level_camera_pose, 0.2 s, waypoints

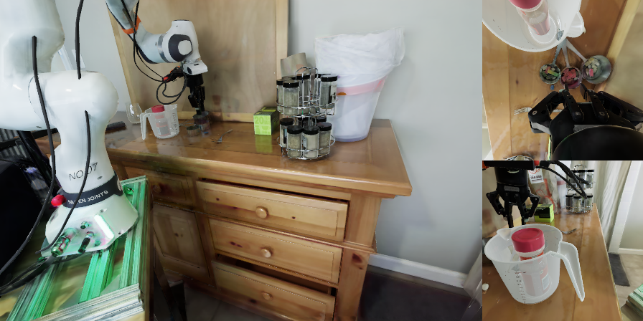R -206 262 1025, 2 99 12, 21 -12 97, 34. Camera 350, -5 46 89, 100 10 0
R448566506502599512521488597034

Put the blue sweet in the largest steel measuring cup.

R451567499499600507531493595033
